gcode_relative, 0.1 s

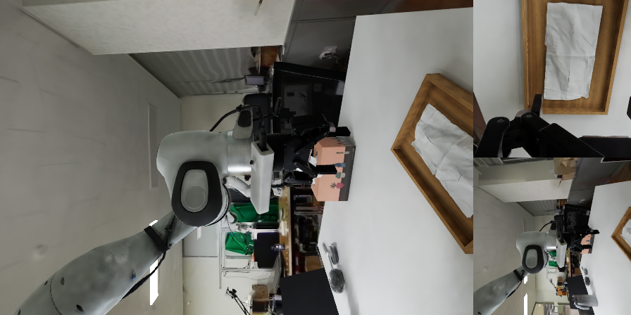R 462 -335 212, 2 2 -100, 11 99 2, 84. Camera 78 -586 382, 83 56 7, 4 6 -100

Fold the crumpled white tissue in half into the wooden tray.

G91 G1 X-0.1 Y0.1 Z-1.0 A0.1 B-0.2 C0.0 S84.4
